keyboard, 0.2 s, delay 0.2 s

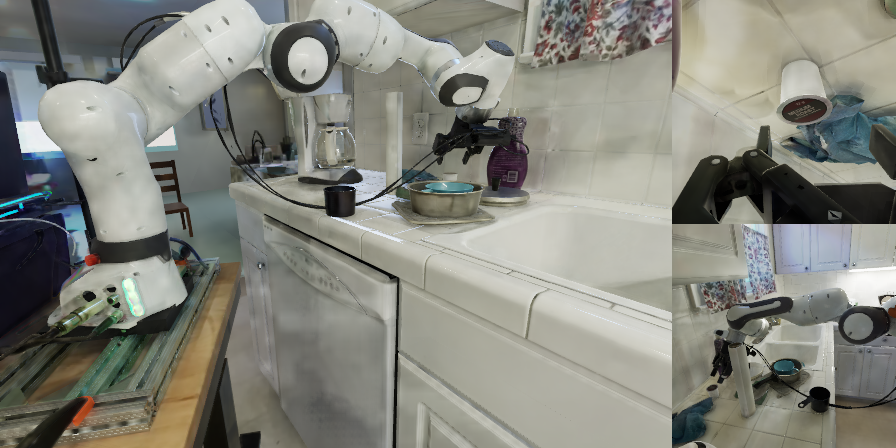R 349 115 1010, -5 79 62, -100 -2 -5, 70. Camera 198, -1 28 96, 100 3 0

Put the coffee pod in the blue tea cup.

> f5 w3
